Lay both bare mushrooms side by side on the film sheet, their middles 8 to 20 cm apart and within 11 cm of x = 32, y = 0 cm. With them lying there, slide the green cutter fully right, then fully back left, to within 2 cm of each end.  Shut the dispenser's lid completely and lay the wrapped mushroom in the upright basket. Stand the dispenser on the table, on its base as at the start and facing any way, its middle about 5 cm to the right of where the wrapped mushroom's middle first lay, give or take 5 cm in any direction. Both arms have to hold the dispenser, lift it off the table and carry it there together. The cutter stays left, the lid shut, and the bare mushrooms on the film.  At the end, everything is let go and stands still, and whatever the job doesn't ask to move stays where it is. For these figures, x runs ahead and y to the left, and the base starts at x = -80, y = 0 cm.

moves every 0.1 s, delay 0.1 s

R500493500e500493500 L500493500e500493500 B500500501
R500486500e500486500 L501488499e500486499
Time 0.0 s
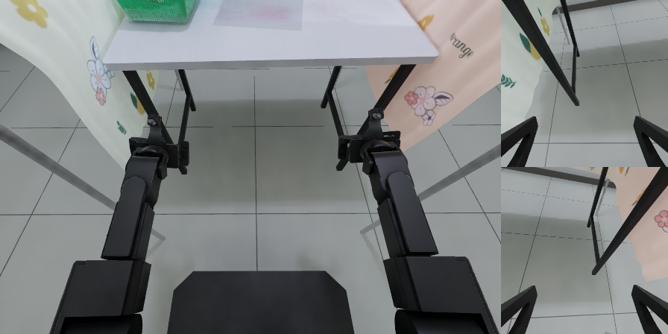C561 R580630350510552584598482499099e586607233 L440633345490556583599515502099e436607228

R500479500e500479500 L501481499e500480499
R500473500e500474500 L501475499e500474500
R500469500e501469500 L501470500e500469500
R500465500e501465500 L501466500e500466500
R500462500e500462500 L501462500e500462500
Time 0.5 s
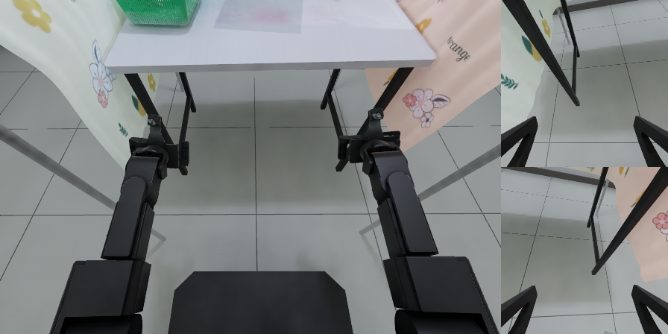C561 R580630350511554584598482499099e586607233 L440633345490556582599514502099e436608228

R500457501e500458500 L501459500e500458499
R500456501e500454500 L500460500e501454499
R500456502e499450500 L501460501e502450499
R499456502e497446500 L502460501e503446499
R499456502e496443500 L502459501e504443499
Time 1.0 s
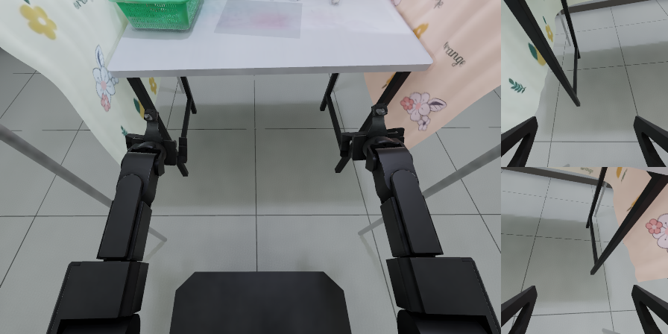C561 R580626350511554583598482499099e587607233 L440628345490557582599514503099e435608228

R499454503e495439500 L502458502e505439499
R499454503e494435500 L502457502e506435499
R499461504e493439500 L502464503e507439499
R499467505e492442499 L501470503e508442499
R499466504e491438499 L501469502e509438499
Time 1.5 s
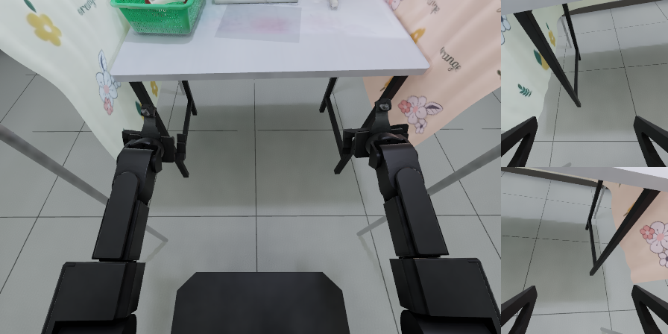C561 R580622349511553584598482499099e588607233 L440625345490556582599514503099e434607228

R500469503e491441499 L501472502e509441499
R499465504e491437499 L501468502e509437498
R500468503e491440499 L501472502e509440498
R499464504e491436499 L501467502e509436499
R500467503e491439499 L501471502e509439499
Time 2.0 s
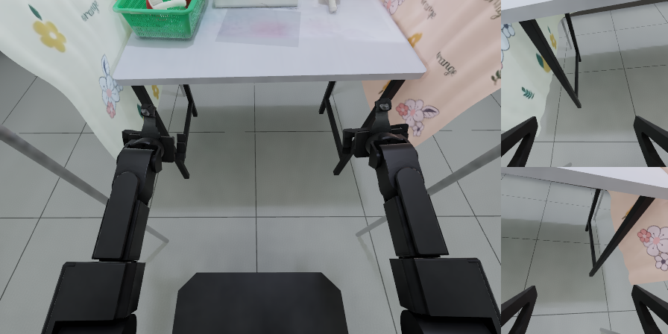C561 R580622349511554584598482499099e588607233 L440625345490556582599514503099e434607228

R500470504e491442499 L501473502e509442498
R500466504e491438499 L501470502e509438498
R500469503e491441499 L501472502e509441499
R500464504e491437499 L501468502e509437498
R500468503e491440499 L501472502e509440499
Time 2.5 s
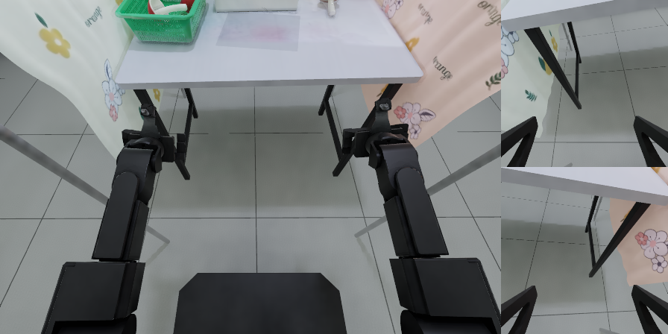C561 R580622349511553584598482499099e588607233 L440625345490556582599514502099e434607228

R500464504e491436499 L502467502e509436499
R500467503e491439499 L501471502e509439499
R500470504e491442499 L502474502e509442499
R500466504e491438499 L501470502e509438498
R500469503e491441499 L501473501e509441498
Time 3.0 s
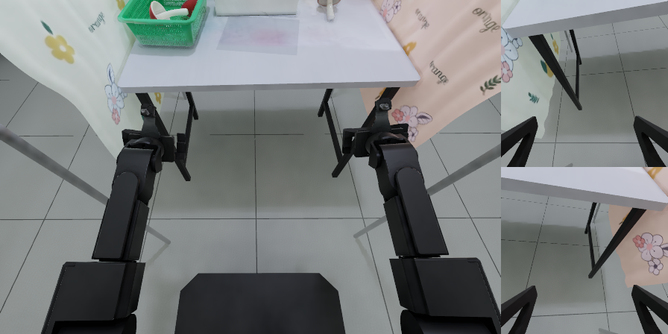C561 R580622350511553584598482499099e588607233 L440624345490556582599514503099e434607229

R500465503e491437499 L501468502e509437498
R500468503e491440499 L501472502e509440498
R500464503e491436499 L501468502e509436498
R500468503e491439499 L501471502e509439498
R500470504e491442499 L501474502e509442498
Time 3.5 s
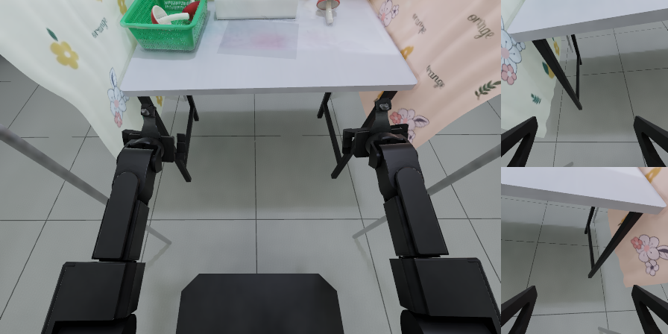C561 R580622349511554584598482499099e588607233 L440625345490556582599514503099e434607228

R500467503e491438499 L501470502e509438498
R500469503e491441499 L501473501e509441498
R500465503e491437499 L501469502e509437498
R500468503e491440499 L501472502e509440498
R500464504e491436499 L501467502e510436498
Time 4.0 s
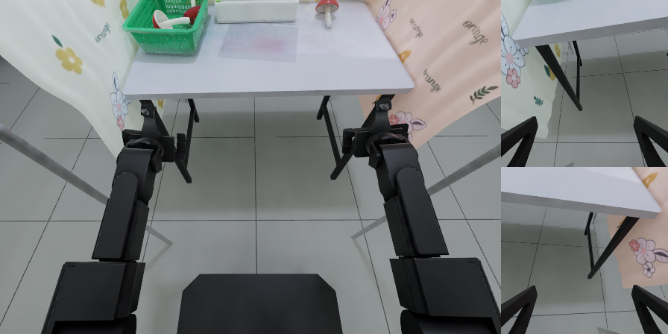C561 R580622349511554584598482499099e588607233 L440625345490556582599514503099e434607228

R500468503e491439499 L501471502e510439498
R500470504e491442499 L500474502e509442498
R500467503e491438499 L500470502e509438498
R500469503e491441499 L500473501e509441498
R500465503e491437499 L501469502e510437498
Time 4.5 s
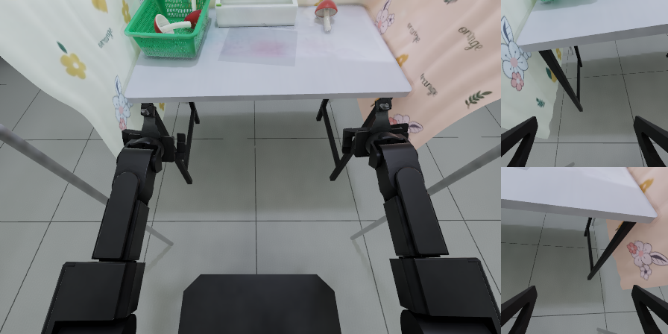C561 R580622350511553584598482499099e588607233 L440624345490556582599514503099e434607229

R500468503e491440499 L500472502e509440498
R500464503e491436499 L501468502e509436498
R500468503e491439499 L500471502e509439498
R500470504e491443499 L501474502e510442498
R500467503e491439499 L501471502e509439498
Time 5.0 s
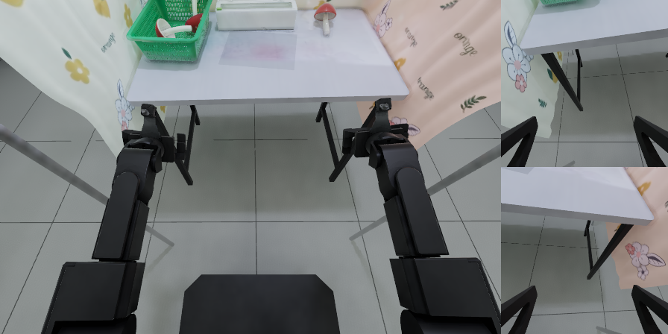C561 R580622349511553584598482499099e588607233 L440625345490556582599514502099e434607229

R500470503e491442499 L500473501e509442498
R500473503e491445499 L501476502e510445498
R500476503e491448499 L500479501e509448498
R500479502e491451499 L500483501e509451498
R500480502e492454499 L501483500e509454499
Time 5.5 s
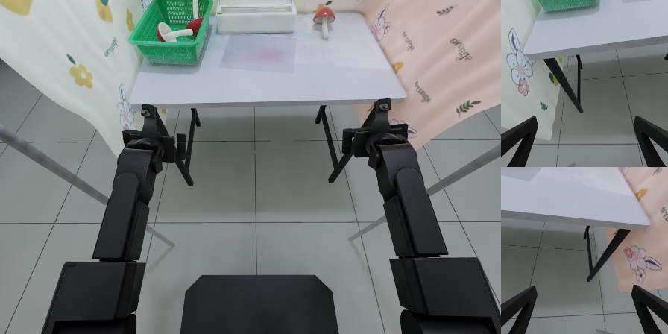C561 R580623350510552584598482499099e588607233 L440625345490555583599514502099e434607229

R499481501e492457499 L501484500e509457499
R499481501e492460499 L502483500e509460499
R499482501e492462499 L502484500e508462499
R499482501e493465499 L500483500e506465499
R501483500e495468499 L499483500e505467499
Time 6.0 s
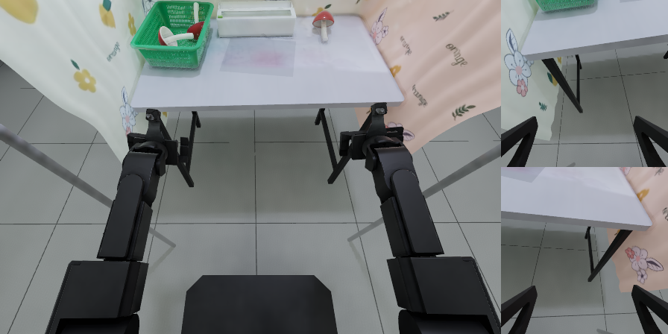C561 R579627350510553584599483500099e587607233 L441629345491556583599515501099e435608229

R501482500e496470499 L499483499e504470499
R502483500e497473499 L499484499e503473499
R501483500e498476499 L499484499e502476499
R501484499e499478499 L500484500e502478500
R500484500e499481499 L501483500e501481500
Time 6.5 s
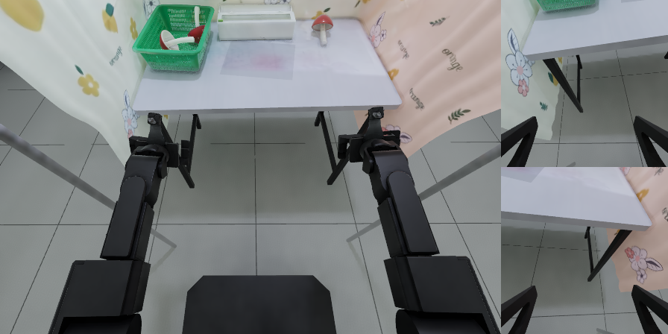C561 R580629350510553584598483499099e586607233 L441632346490556583599515502099e436608228

R500486500e499484499 L500486500e500484500
R500489500e499487499 L500488500e500487500
R500491500e499490499 L500490500e500490500
R500494500 L500494500
R500496500 L500496501
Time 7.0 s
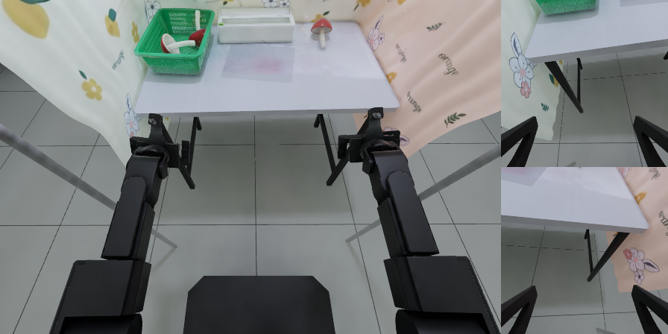C561 R580629350510553584598483499099e586607233 L441633345490556582599515502099e436608228

R500498500 L500498500
L500498500
L500497501
L500498501
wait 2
R499493485499498501500 L503489491499500499460
R499486471498497503500 L506479482498500498460
R499477453498496505500 L511464473500500496466
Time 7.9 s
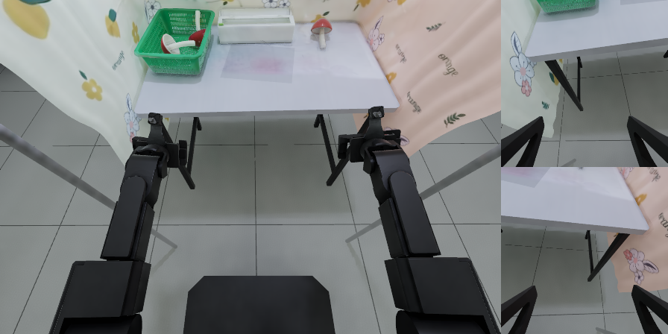C561 R578626347507554584599485502099e588607228 L442629343491558581599514501065e437608226

R503475442497495504500 L512458466499500495487
R504468439498494504500 L515453463499500494500
R502465441498494504500 L515449464500500494500
R501466443498494504500 L515451466501500494500
R499468444499494504500 L513453467501499495500
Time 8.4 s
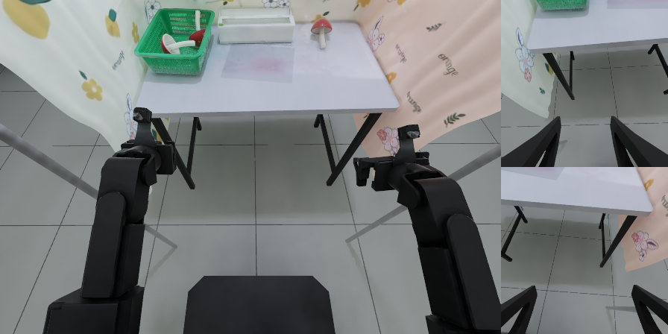C561 R578615319493560579599497512099e594604206 L448611326496564577600505500051e438609217

R501475455499496502500 L511464474501499496500
R501482466498497501500 L509471481501500497500
R500489484 L504485489
R501495493 L502493495
R500500497 L500499498
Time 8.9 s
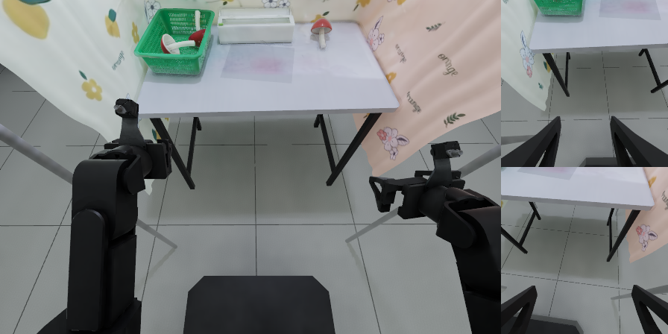C561 R578607306488561578599500515099e598598193 L452600318498564577600502501051e440609214

R500501497 L500501498
R500501497 L500501498
R500500498 L500501498
L501500498
hold
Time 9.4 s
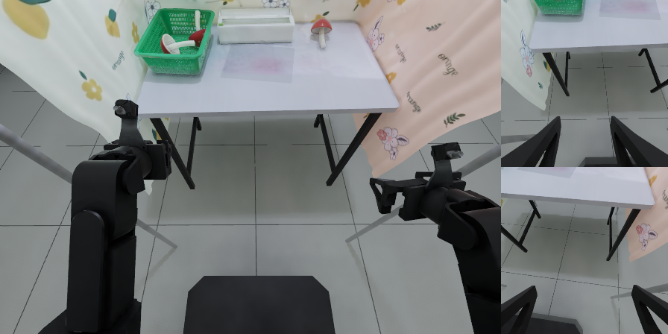C561 R579608305488562578599499516099e598598193 L452601318498564577600501501051e441609214

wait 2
B505499501
B510498502
B515498503
B518497504
B520497504
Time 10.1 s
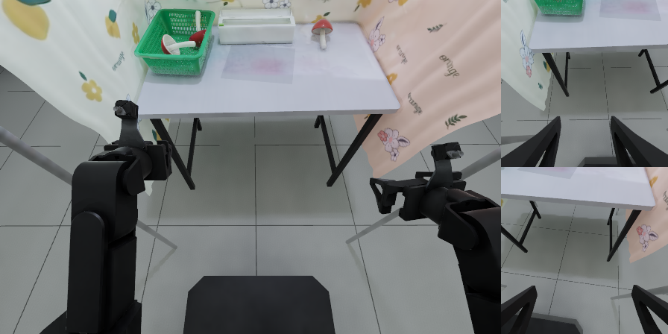C561 R579607305488562578599500516099e599598193 L452601318499564577600501501051e441609213

B520496504
B520496504
B520496504
B520496504
B520497504
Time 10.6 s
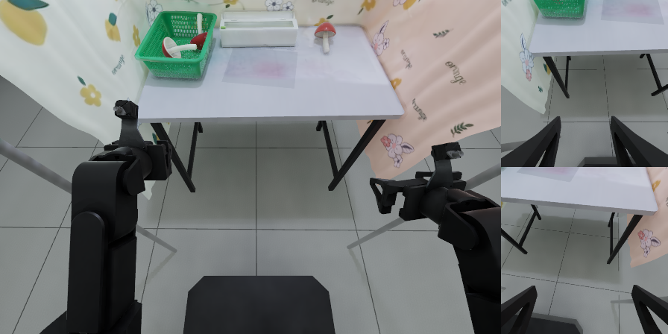C561 R579607305488562578599500516099e599598193 L452601318499564577600501501051e441609213

B520497504
B520497504
B520496504
B520496504
B520496504
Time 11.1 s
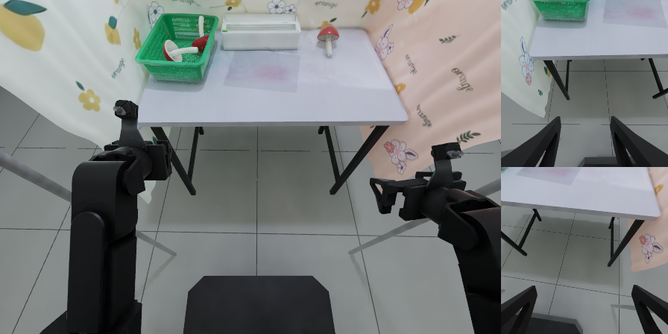C561 R579607305488562578599500516099e599598193 L452601318499564577600501501051e441609213

B520496504
B520497504
B520497504
B520497504
B520496504
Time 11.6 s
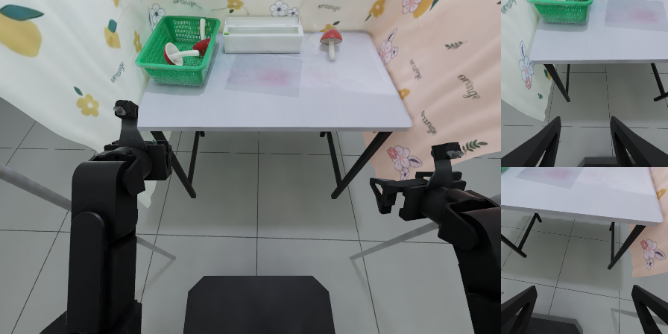C561 R579607305488562578599500516099e599598193 L452601318499564577600501501051e441609213

B520496504
B520496504
B520496504
B520496504
B520496504
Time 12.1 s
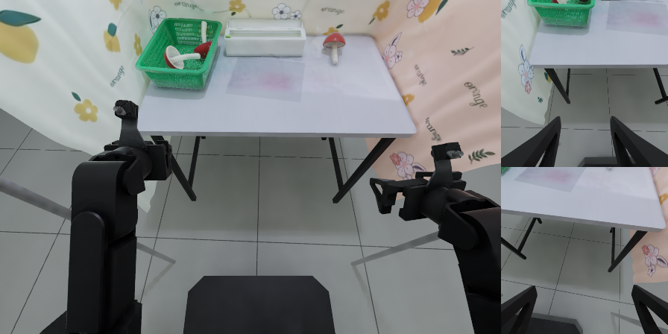C561 R579607305488562578599500516099e599598193 L452601318499564577600501501051e441609213

B520497504
B520497504
B520497504
B520496504
B519496504
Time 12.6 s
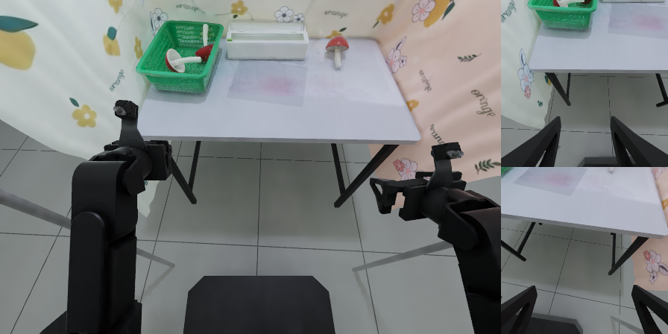C561 R579607305488562578599500516099e599598193 L452601318499564577600501501051e441609213

B519496504
B519496504
B520496503
B520497504
B520497504
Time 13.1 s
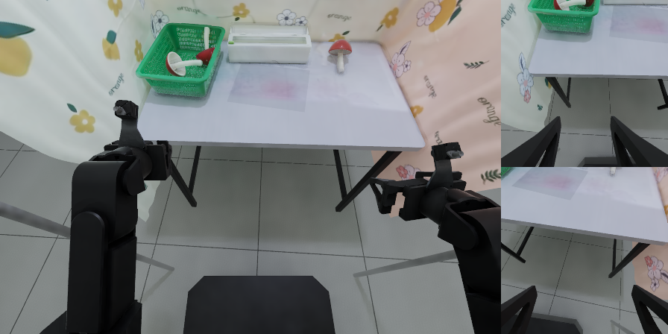C561 R579607305488562578599500516099e599598193 L452601318499564577600501501051e441609213

B520497504
B520496504
B520496504
B520496504
B520496504
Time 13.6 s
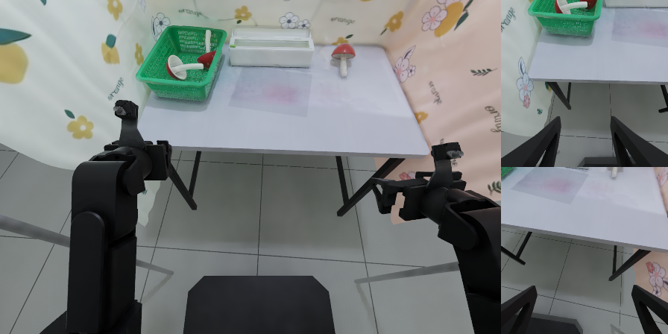C561 R579607305488562578599500516099e599598193 L452601318499564577600501501051e441609213

B520496504
B520496504
B520497504
B520497504
B520497504
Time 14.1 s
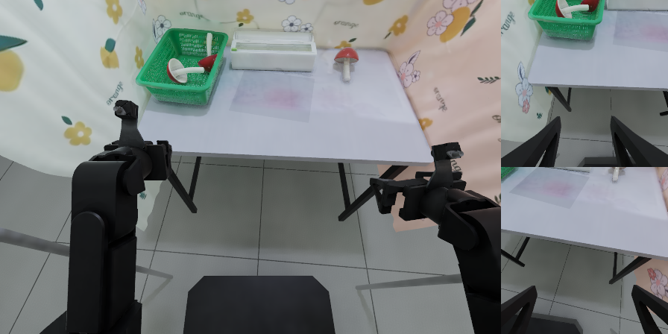C561 R579607305488562578599500516099e599598193 L452601318499564577600501501051e441609213

B520496504
B520496504
B520496504
B520496504
B520496504
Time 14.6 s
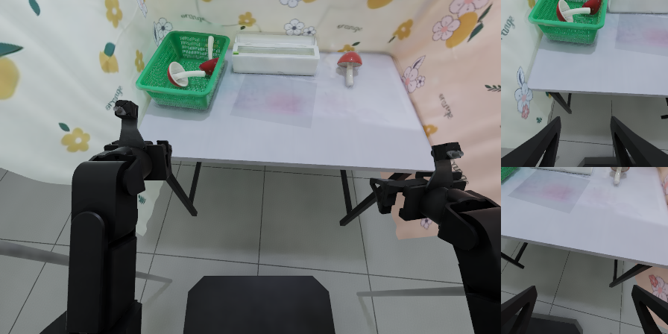C561 R579607305488562578599500516099e599598193 L452601318499564577600501501051e441609213

B520496504
B519497504
B519497504
B519497503
B520496504
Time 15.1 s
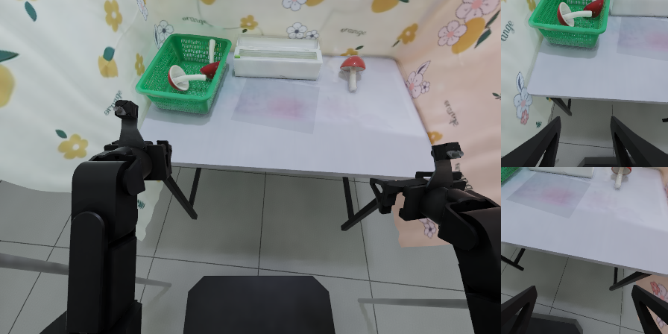C561 R579607305488562578599500516099e599598193 L452601318499564577600501501051e441609213

B520496504
B520496504
B520496504
B520496504
B520496504
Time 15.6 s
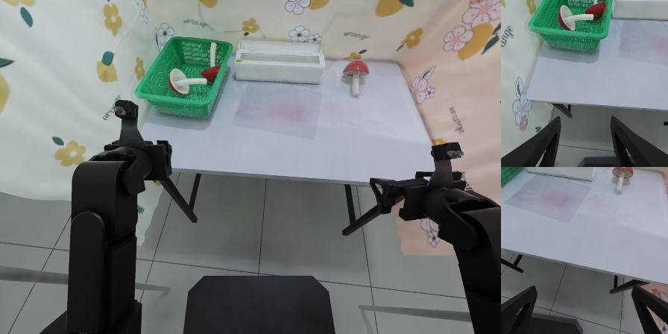C561 R579607305488562578599500516099e599598193 L452601318499564577600501501051e441609213

B520497504
B520497504
B520497504
B520497504
B520496504
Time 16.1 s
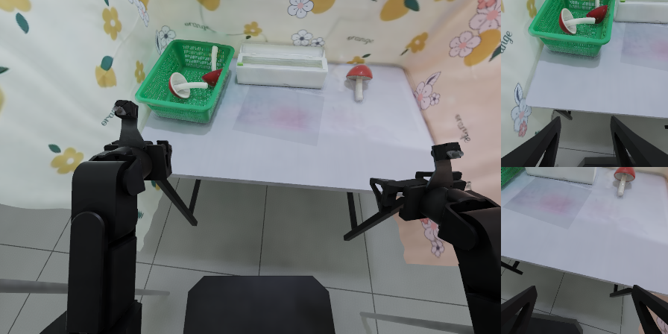C561 R579607305488562578599500516099e599598193 L452601318499564577600501501051e441609213

B520496504
B520496504
B520496504
B520496504
B520497504
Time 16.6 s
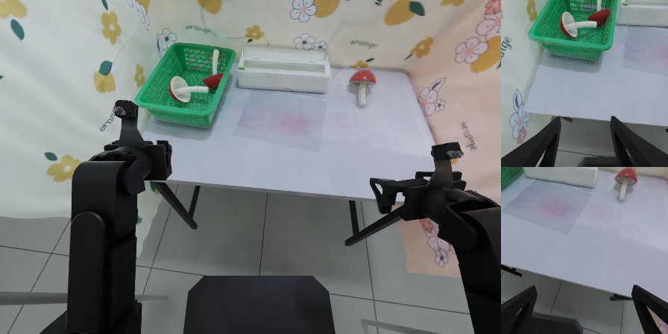C561 R579607305488562578599500516099e599598193 L452601318499564577600501501051e441609213

B520497504
B519497504
B519497504
B519497504
B520497504
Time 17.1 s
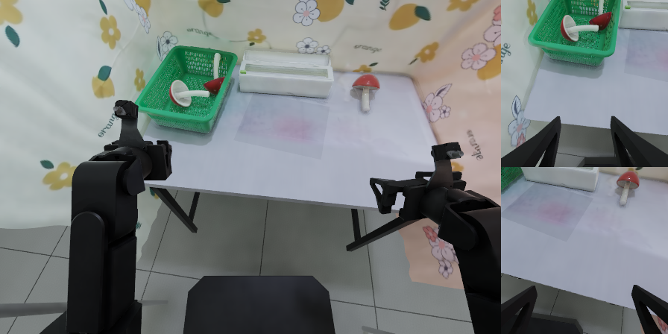C561 R579607305488562578599500516099e599598193 L452601318499564577600501501051e441609213

B520496504
B520496504
B520496504
B520497504
B520497504
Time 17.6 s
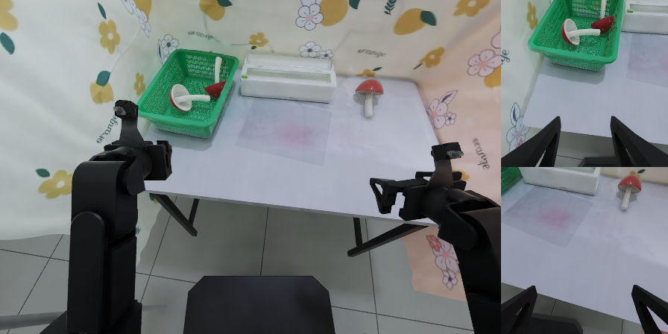C561 R579607305488562578599500516099e599598193 L452601318499564577600501501051e441609213

B520497504
B520497504
B520497504
B520497504
B520497504
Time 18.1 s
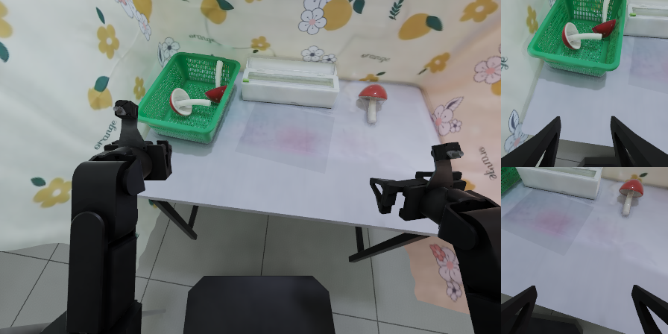C561 R579607305488562578599500516099e599598193 L452601318499564577600501501051e441609213

B520497503
B520497503
B520497504
B520497504
B520497504
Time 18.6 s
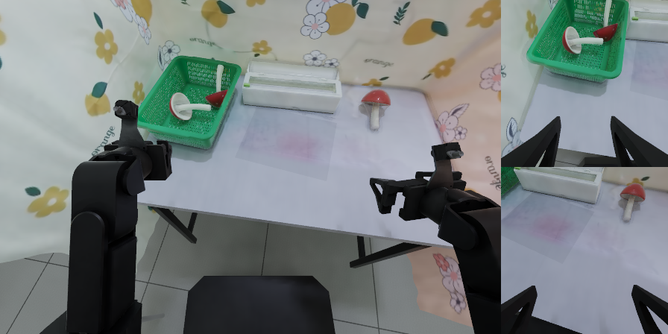C561 R579607305488562578599500516099e599598193 L452601318499564577600501501051e441609213

B520498504
B520498504
B520498504
B520498504
B520498504
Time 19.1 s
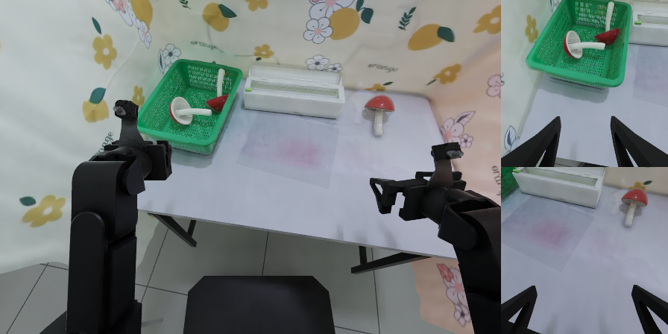C561 R579607305488562578599500516099e599598193 L452601318499564577600501501051e441609213

B520498504
B520498504
B520498504
B520498504
B520498504
